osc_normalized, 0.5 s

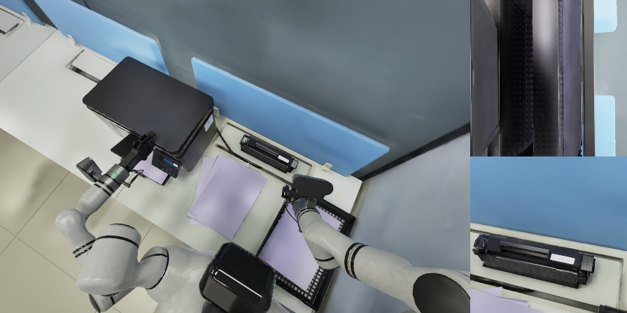R 366 -54 225, 49 22 -84, 31 -95 -7, 33. L 275 440 280, 97 0 -23, 23 0 97, 40. Camera 132 38 1003, 29 16 -94, 49 -87 0

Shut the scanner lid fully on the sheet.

[-0.466, 0.312, -0.342, -0.092, 0.257, -0.059, -0.02, -0.141, -0.003, -0.036, 0.004, -0.015, -0.002, -0.28]
